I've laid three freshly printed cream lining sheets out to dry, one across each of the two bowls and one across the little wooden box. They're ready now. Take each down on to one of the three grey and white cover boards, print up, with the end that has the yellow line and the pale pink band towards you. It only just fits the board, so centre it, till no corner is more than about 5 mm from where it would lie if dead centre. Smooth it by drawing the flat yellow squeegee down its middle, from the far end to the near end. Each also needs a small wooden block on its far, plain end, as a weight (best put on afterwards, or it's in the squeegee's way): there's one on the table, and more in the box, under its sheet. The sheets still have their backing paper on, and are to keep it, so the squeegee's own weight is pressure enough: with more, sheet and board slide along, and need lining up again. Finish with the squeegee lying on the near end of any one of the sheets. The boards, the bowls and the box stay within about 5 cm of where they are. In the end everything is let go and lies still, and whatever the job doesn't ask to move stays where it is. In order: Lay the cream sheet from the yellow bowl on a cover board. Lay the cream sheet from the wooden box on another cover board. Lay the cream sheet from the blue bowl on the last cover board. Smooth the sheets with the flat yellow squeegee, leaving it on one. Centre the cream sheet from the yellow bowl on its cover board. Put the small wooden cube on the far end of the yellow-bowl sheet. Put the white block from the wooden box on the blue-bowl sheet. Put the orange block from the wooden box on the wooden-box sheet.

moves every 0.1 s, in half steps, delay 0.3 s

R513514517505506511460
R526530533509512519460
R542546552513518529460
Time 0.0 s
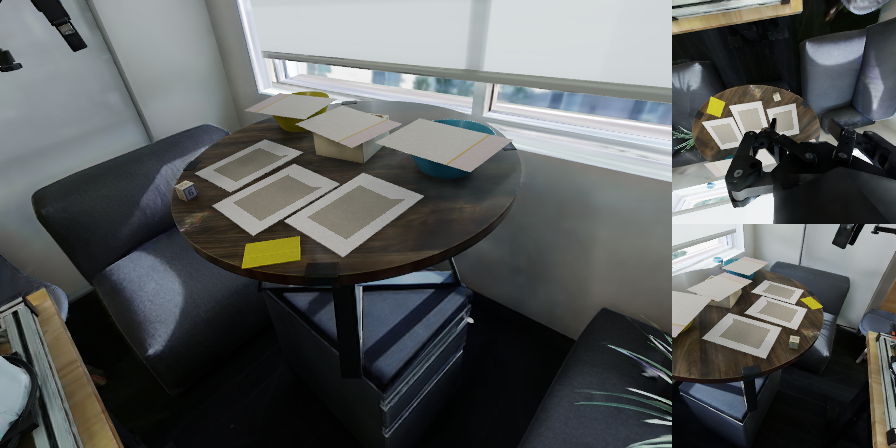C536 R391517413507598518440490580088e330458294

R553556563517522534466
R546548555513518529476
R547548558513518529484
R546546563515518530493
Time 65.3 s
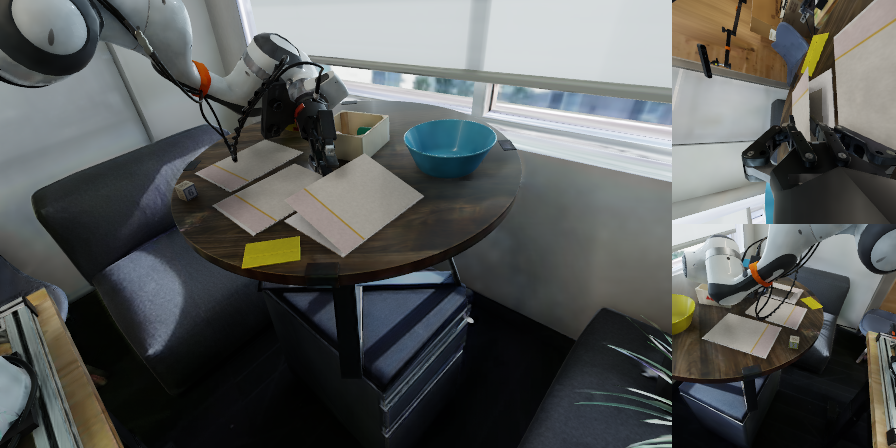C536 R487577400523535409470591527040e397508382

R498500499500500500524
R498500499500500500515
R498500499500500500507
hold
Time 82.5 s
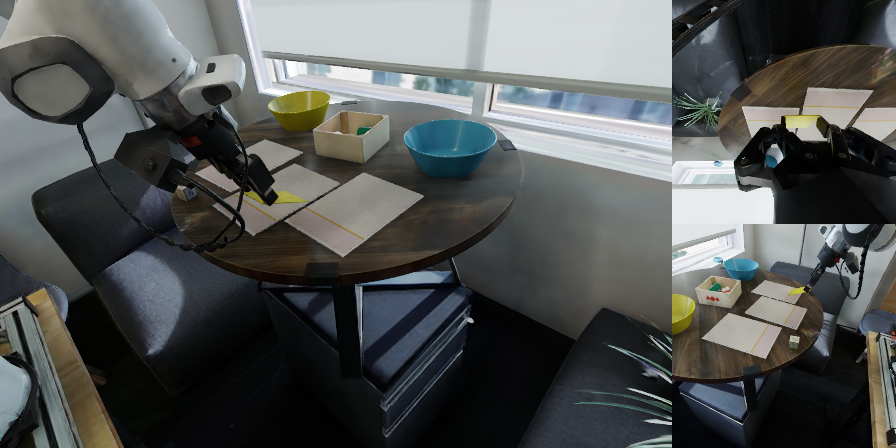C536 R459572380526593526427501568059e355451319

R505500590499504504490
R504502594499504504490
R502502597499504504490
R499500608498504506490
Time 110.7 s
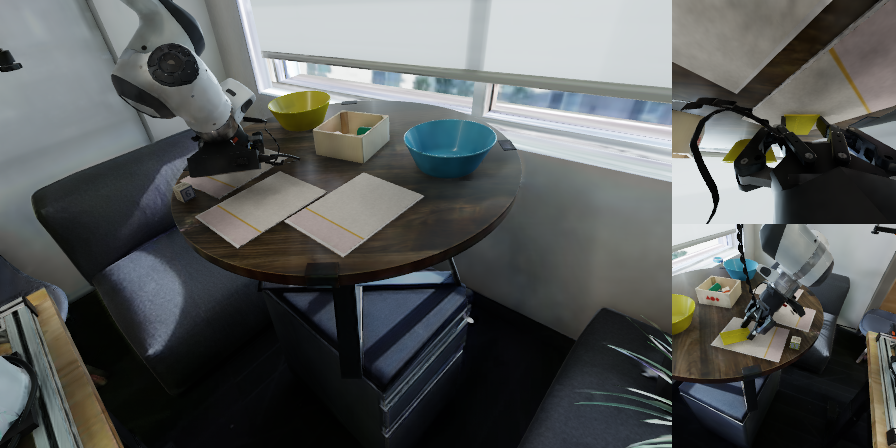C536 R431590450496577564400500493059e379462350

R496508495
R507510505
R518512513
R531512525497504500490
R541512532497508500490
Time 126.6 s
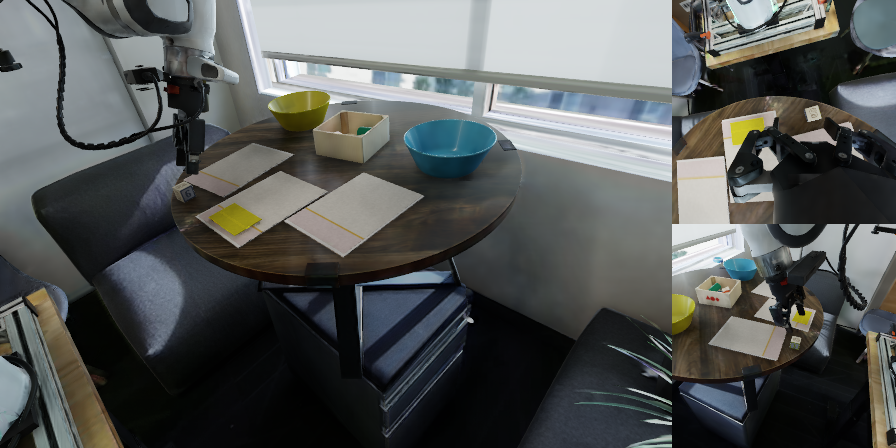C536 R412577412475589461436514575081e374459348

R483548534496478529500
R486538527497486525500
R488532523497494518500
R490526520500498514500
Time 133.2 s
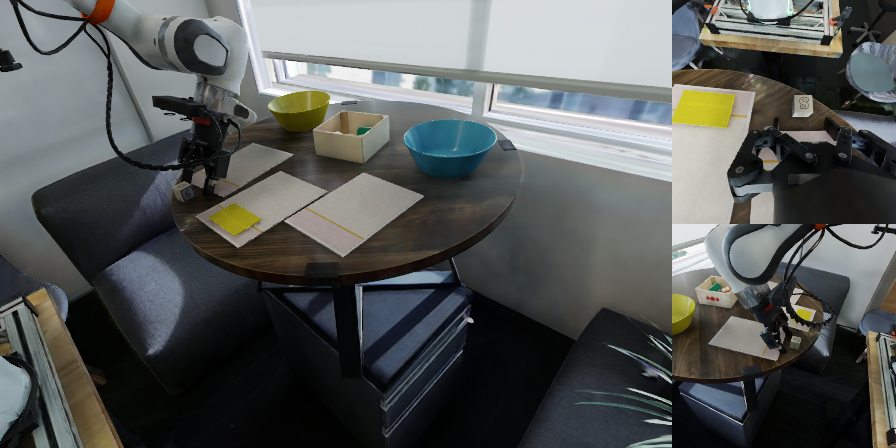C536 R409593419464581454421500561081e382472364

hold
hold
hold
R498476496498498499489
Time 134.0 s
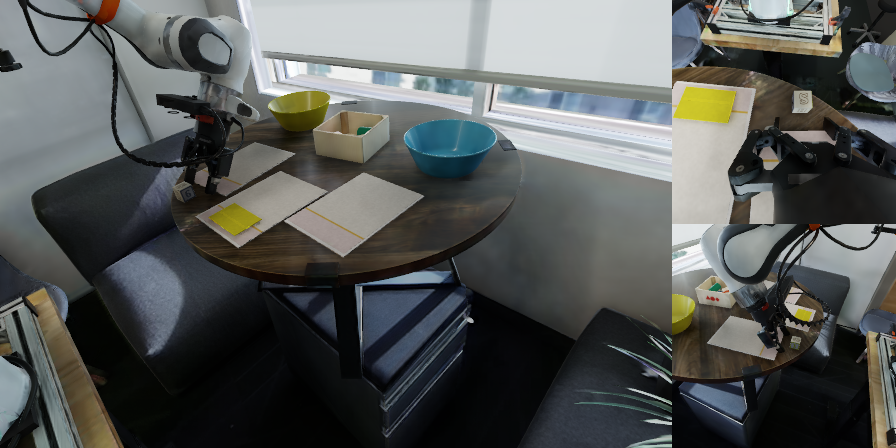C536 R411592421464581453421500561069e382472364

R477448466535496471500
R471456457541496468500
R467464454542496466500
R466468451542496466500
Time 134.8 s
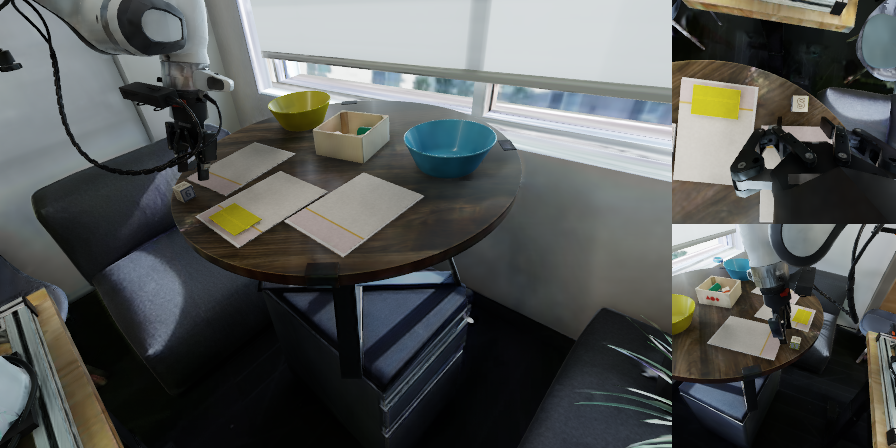C536 R411584421483596478419499559070e372458345

R475478463525500479500
R478482469516500484500
R480486476510500490500
R482490480507500493500
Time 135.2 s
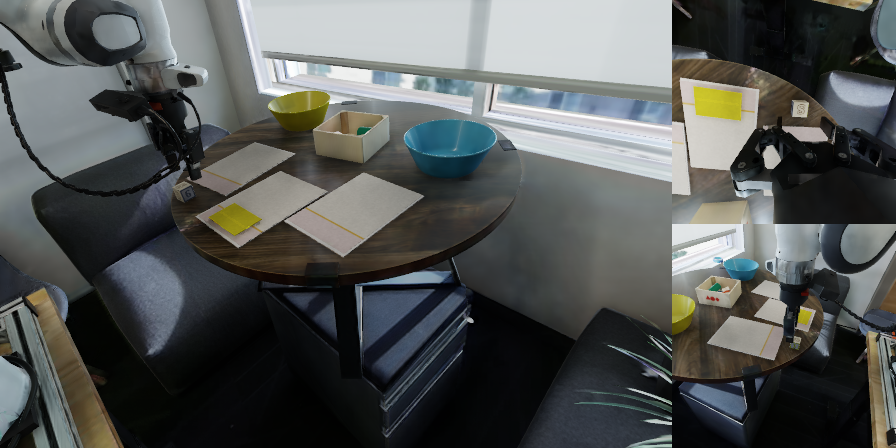C536 R409581418495600494418499558070e365453332

R486492485506500495500
R486492485503500495500
R488492486
R490492490
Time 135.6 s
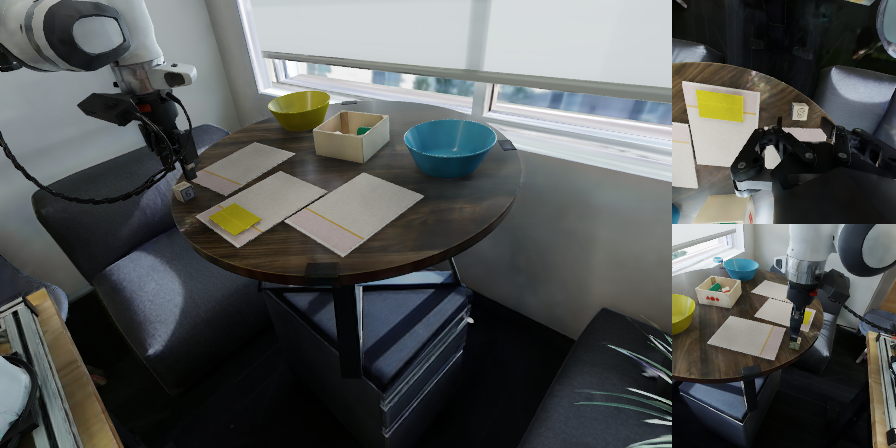C536 R408581416498600498418500558070e362452327

R495494494
R498498496
hold
R502504501
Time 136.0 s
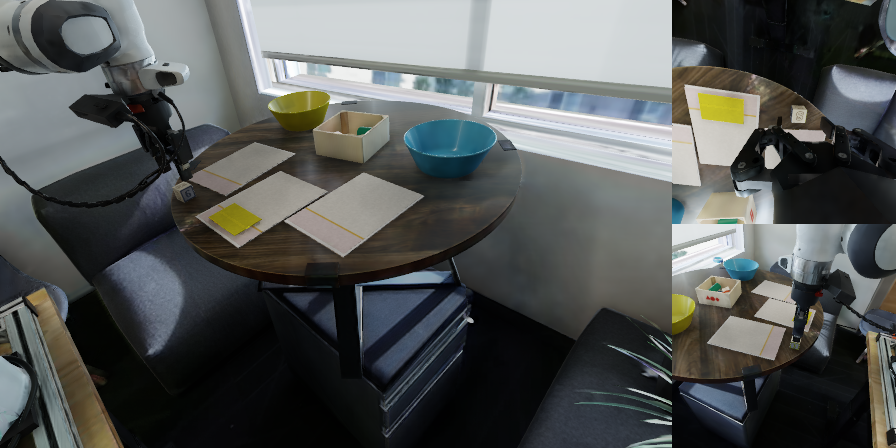C536 R406579414500600499418501558070e361451324

R502504504
R502504504
R502504504
R502504504
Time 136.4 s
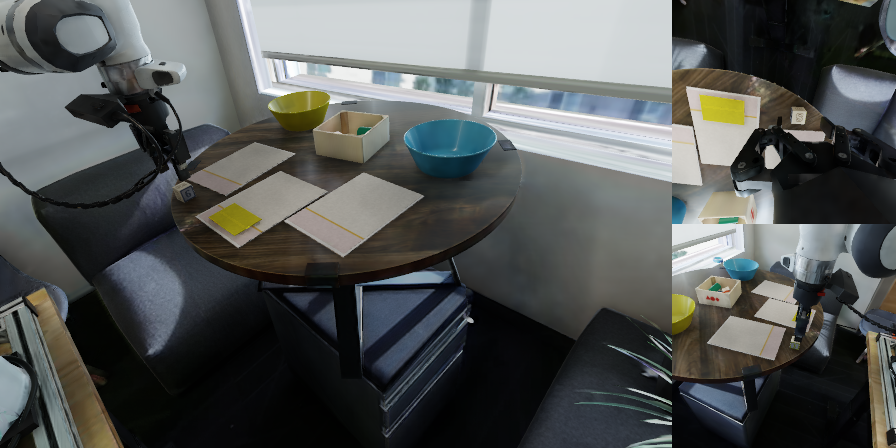C536 R406579414500600500418501558070e360451323

R502504504
R502504504
R502502504
R502502504
R504500505
R504498505
R502498504
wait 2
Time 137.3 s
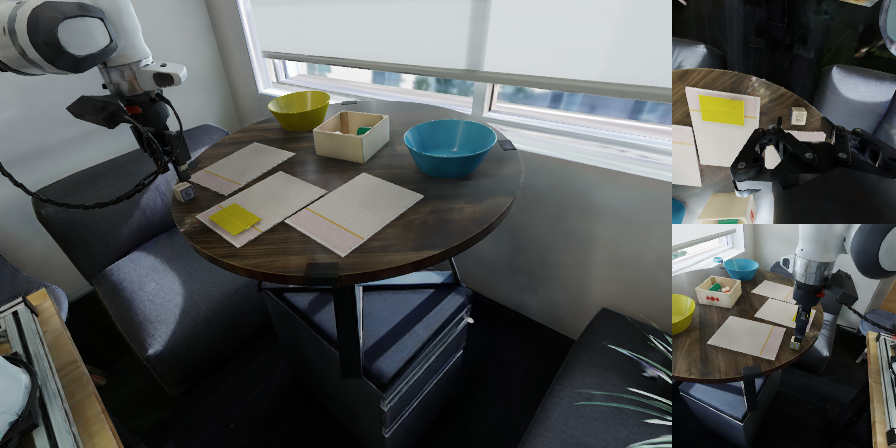C536 R406580414500600499418501558070e361451324

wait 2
R501514498500502500500
R501528498
R501526498
R501532498502504501500
R501532498
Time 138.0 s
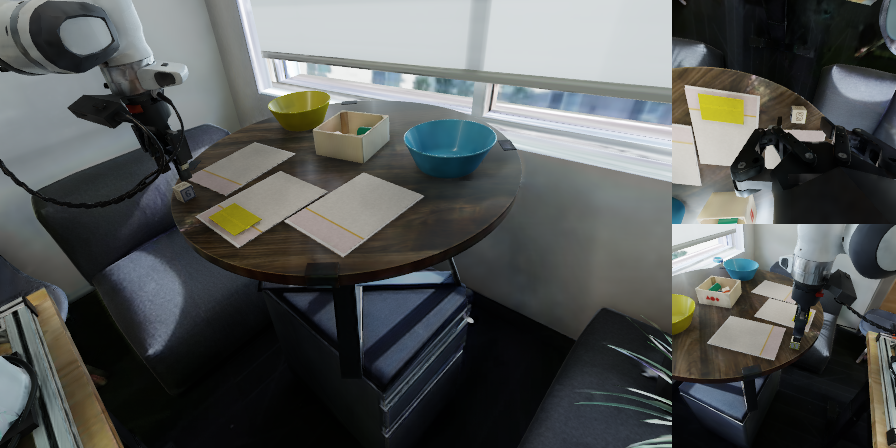C536 R406580415500600499419501558070e361451325

R500530497
R499524494
R499522494503504500500
R499520494
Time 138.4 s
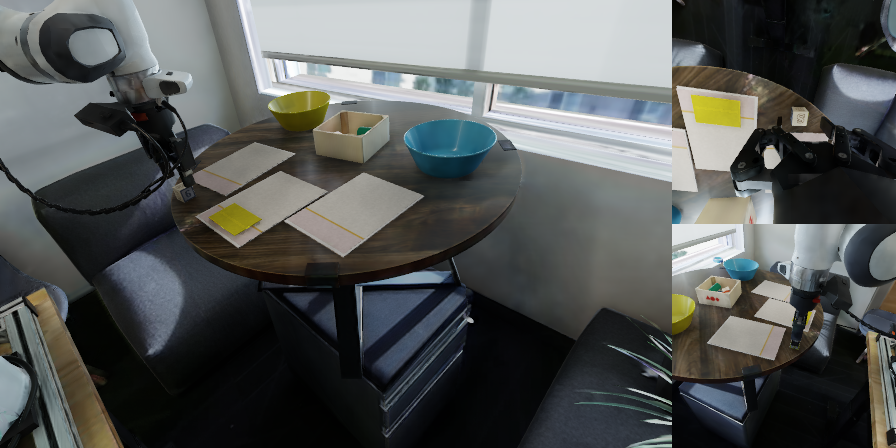C536 R407584415500600499419501559070e362452328

R497522493
R499524492503504500500
R499520492
R499514492
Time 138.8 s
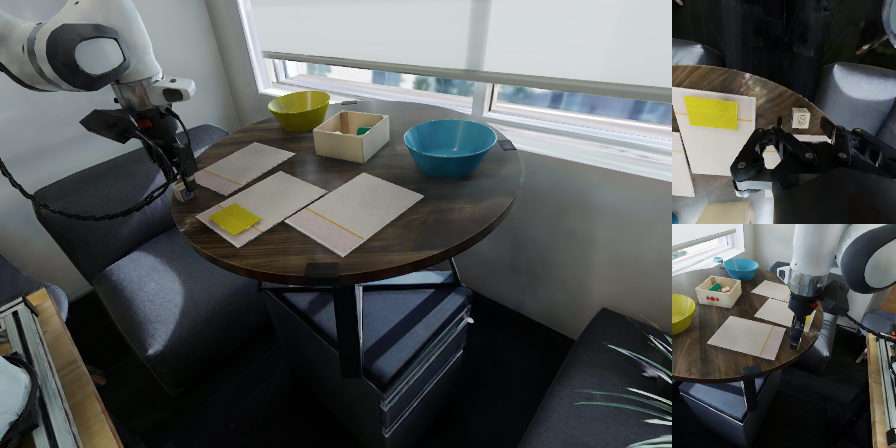C536 R407587416500600499420501560070e364452330

R499508492
R499504492
R499502492
R499502492
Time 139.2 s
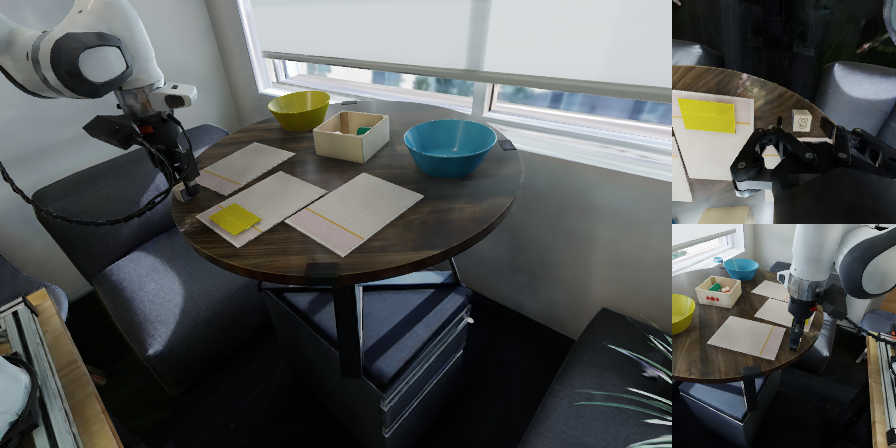C536 R407589416500600499420501560070e364453332

R500500493
R499496494
R500494497
R498494499
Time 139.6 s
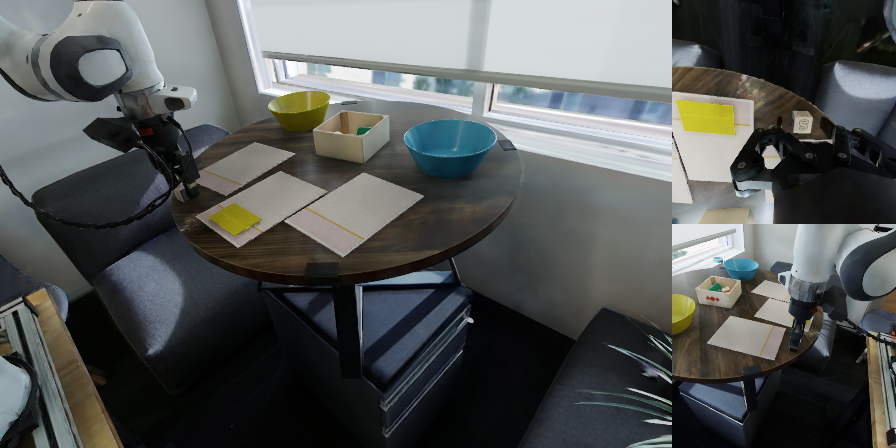C536 R407590415500600500420500561070e364453332

R497494500
R496496499
R496498499
R497498500
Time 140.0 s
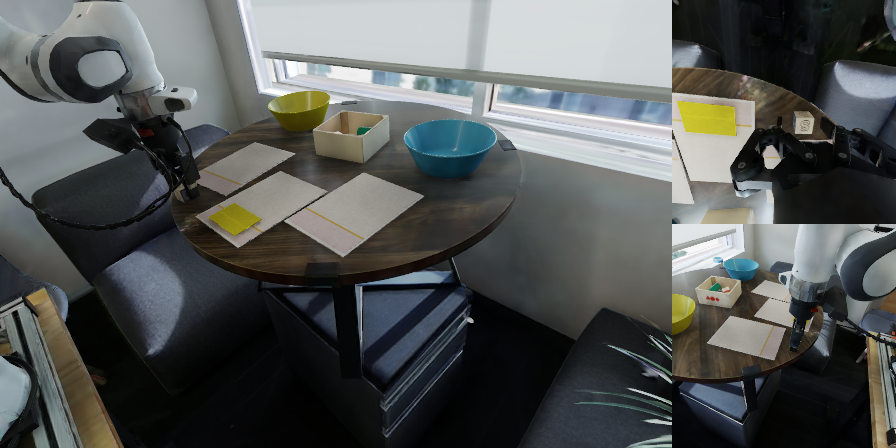C536 R407590415501600500421500561070e364452331

R497500500
R497500500499500502460
R497500500499500502460
R497500500499500502460
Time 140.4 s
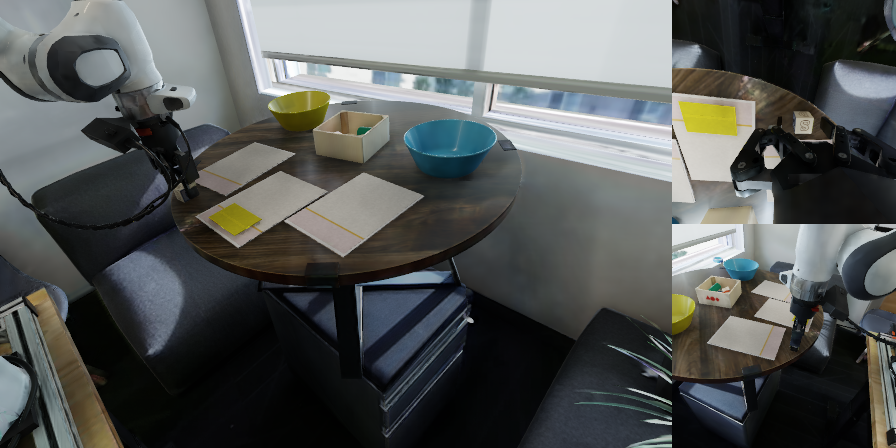C536 R407590415501600501421500561070e364452331

R498500499499500502460
R500500500499500502460
R500500500497500500460
R501500498497498500469
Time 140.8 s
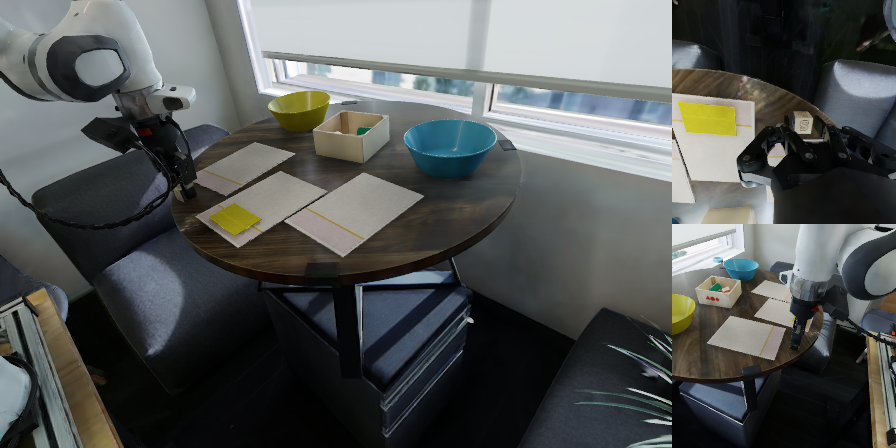C536 R406590415500600501421500561040e364452331

R501500498497498500471
R501500498497498500471
R501500498497498500471
hold
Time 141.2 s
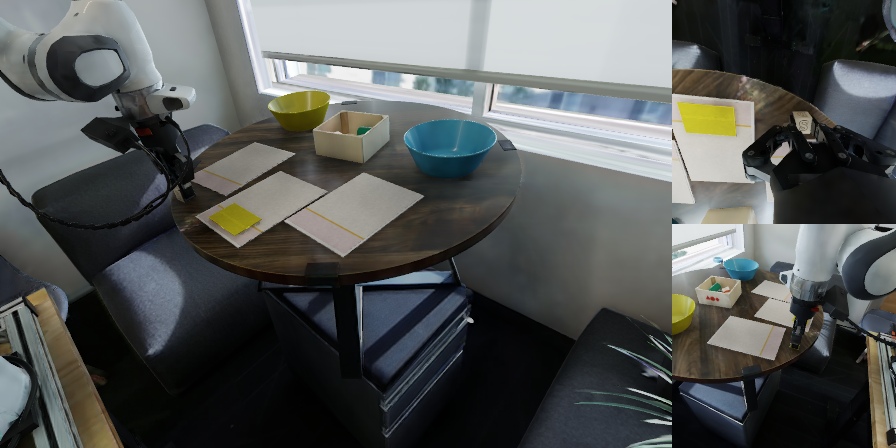C536 R406590415500600501421500561029e364452331

hold
R503502502
R503502502
R503472502
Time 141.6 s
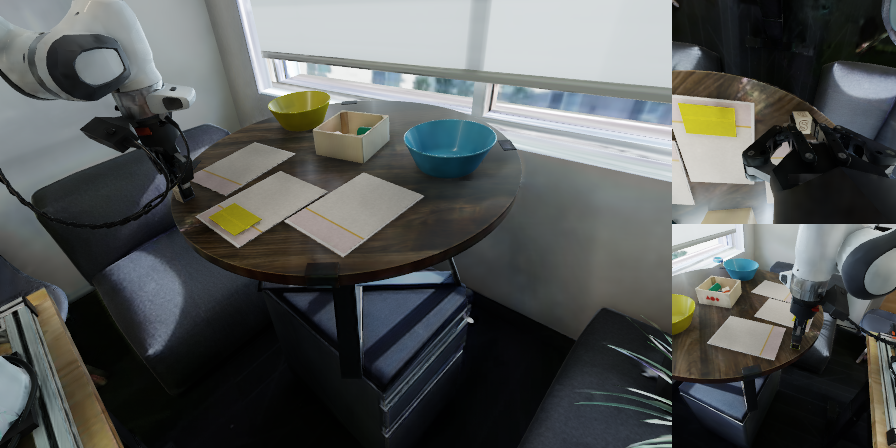C536 R406590414500600500421500561029e364452331

R505440503
R521434525
R538436547
R545454554
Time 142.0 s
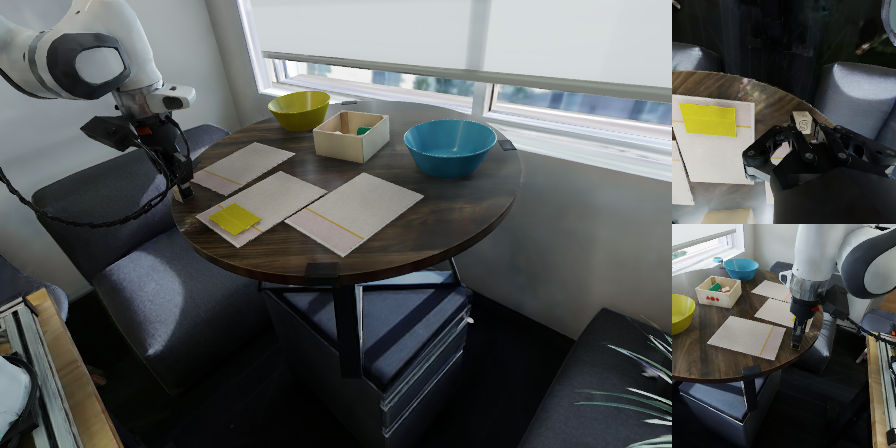C536 R406589414499600499421500561029e364452330

R553474563
R559492572
R563504580
R549512565
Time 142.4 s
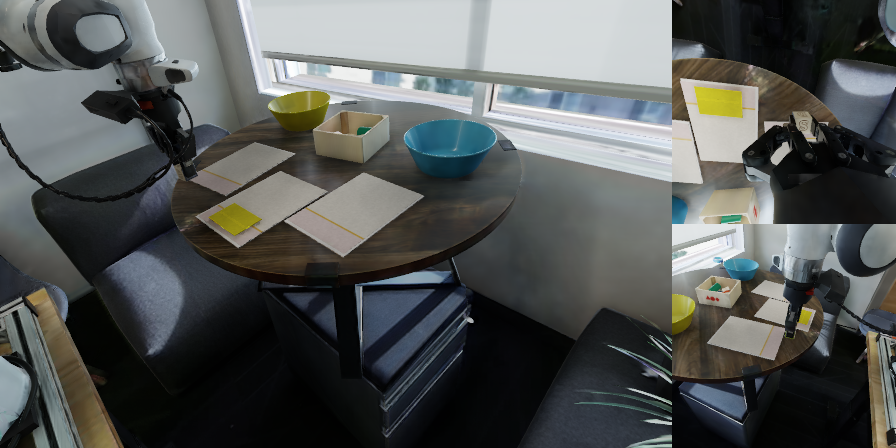C536 R410579420500600500421500561029e363452329

R552514569
R554510573
R562506581
R549506565
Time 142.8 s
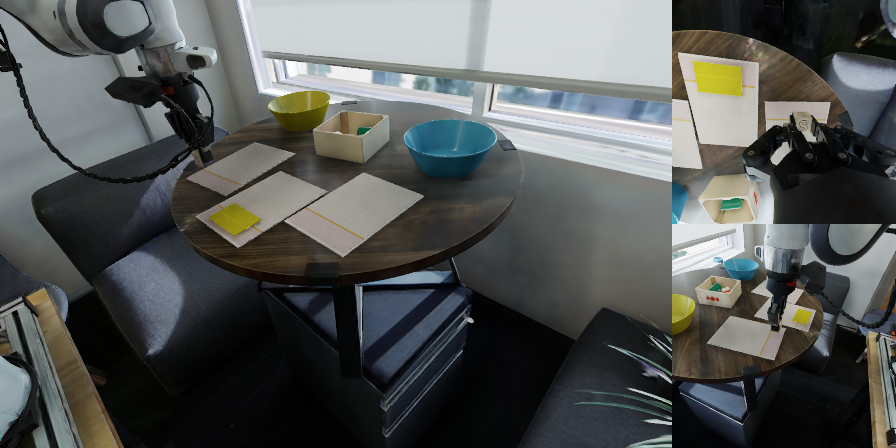C536 R418577430500600500421500561029e368454337

R552506569
R554508573
R561504583
R550506568
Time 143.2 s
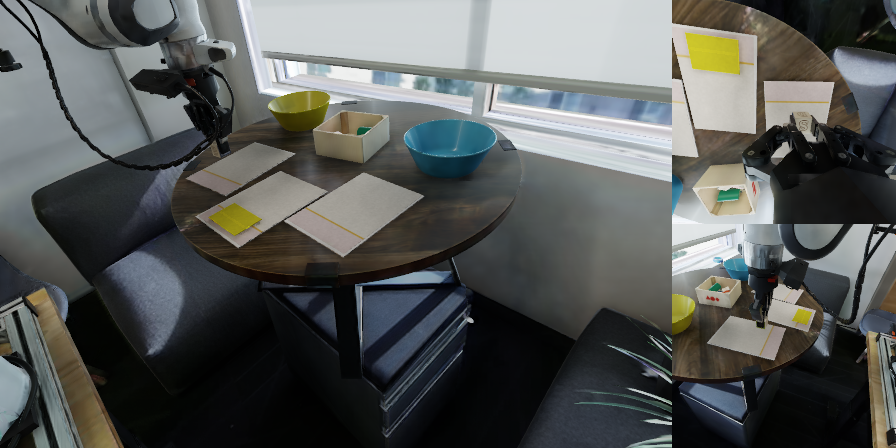C536 R425577439500600500421501561029e373458345

R552512572
R551516573
R553516577
R544516566
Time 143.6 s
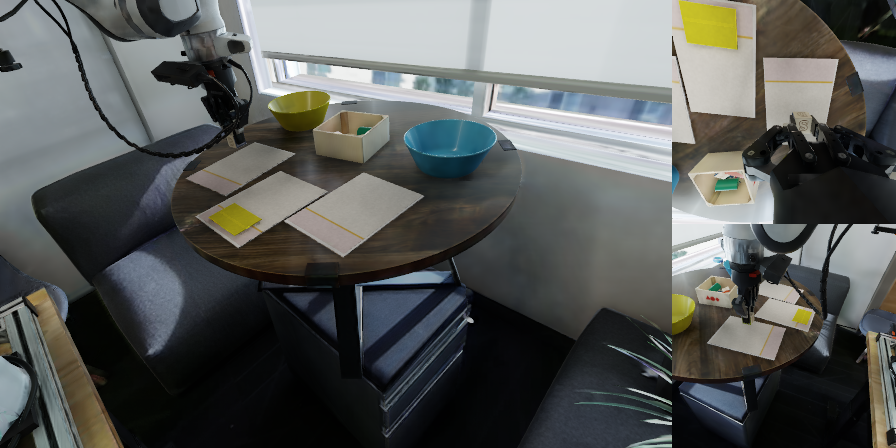C536 R432576447501600499420501561029e377462352

R531530549
R520540534
R511544525
R508542520
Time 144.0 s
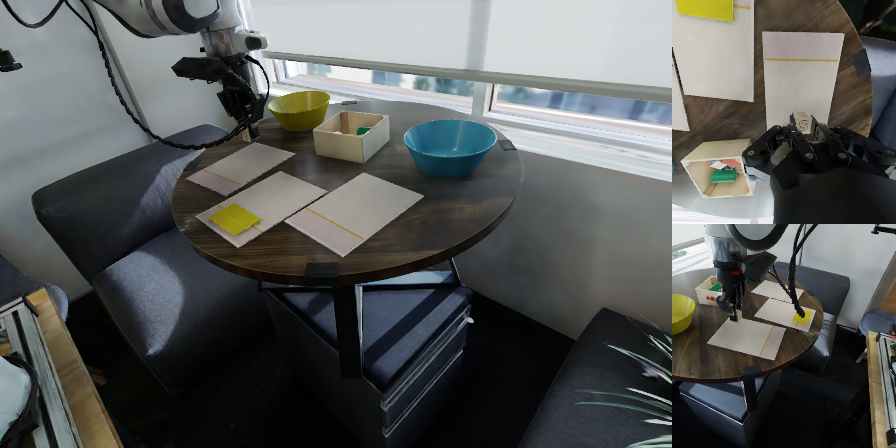C536 R438577455501600499420501561029e381467358

R508536520
R508526520
R508524520506500499490
R508524520507500497490
